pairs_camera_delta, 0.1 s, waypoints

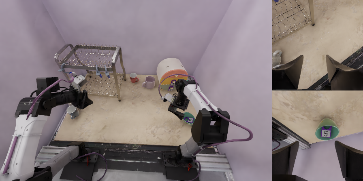R 314 151 729, 7 68 73, 52 -64 56, 88. L -271 48 601, 51 -13 85, 79 47 -40, 55. Camera 801, -1 -63 -78

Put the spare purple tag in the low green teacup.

R: position x=-21 y=-12 z=-11 rotation rx=+2.5 ry=-0.9 rz=+2.2 grip=+1 | L: position x=+1 y=+0 z=+0 rotation rx=+0.2 ry=-0.3 rz=-0.4 grip=-1
